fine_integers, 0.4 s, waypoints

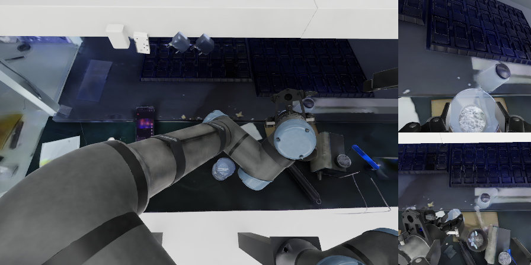R 376 -356 399, 46 1 -89, 2 -100 -1, 88. L 459 -295 130, 58 -39 -71, -10 -91 41, 60. Camera 138 19 691, 42 -1 -91, 0 -100 1
37575,-35614,39894,-30430,-230,-7422,8756,45933,-29508,13000,25651,445,8608,5956

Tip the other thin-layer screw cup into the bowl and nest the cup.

37575,-35614,39896,-30430,-229,-7422,8760,37731,-36872,10990,23397,4547,4127,2981
